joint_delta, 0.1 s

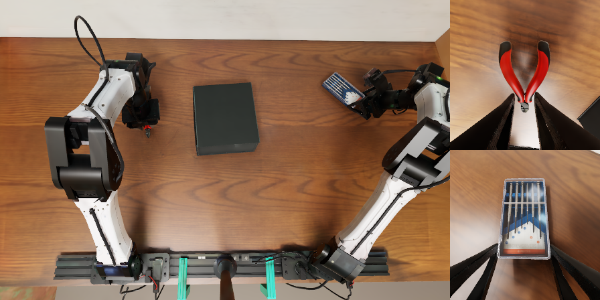R joints -33 148 125 -58 -37 -70, 500 -449 28, 41 44 -79, 68 -73 -5, 71. L joints -3 126 98 -66 1 -11, 403 240 36, -8 1 -100, 13 -99 -2, 28. Camera 64 27 790, 33 -4 -94, -2 -100 3

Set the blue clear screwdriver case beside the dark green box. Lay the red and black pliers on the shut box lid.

R500487524488502500459 L500470536475499500472
